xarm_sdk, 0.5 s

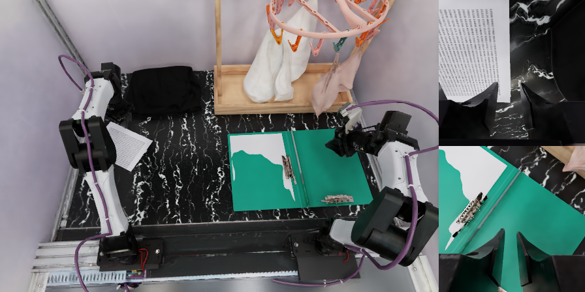R 296 -357 152, 63 47 -62, 59 -81 -1, 18. L 467 367 74, 14 26 -96, 87 -49 -1, 33. Camera -104 20 899, 48 -1 -88, -4 -100 -1
right.set_servo_cartesian([295.9, -357.2, 151.7, -179.2, -51.8, 35.7])
right.set_gripper_position(169)
left.set_servo_cartesian([467.3, 366.7, 73.8, -179.6, -16.9, 60.3])
left.set_gripper_position(306)

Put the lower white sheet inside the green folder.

right.set_servo_cartesian([296.0, -357.2, 151.9, -179.1, -52.0, 35.7])
right.set_gripper_position(166)
left.set_servo_cartesian([466.3, 374.7, 28.4, -178.9, -14.5, 60.4])
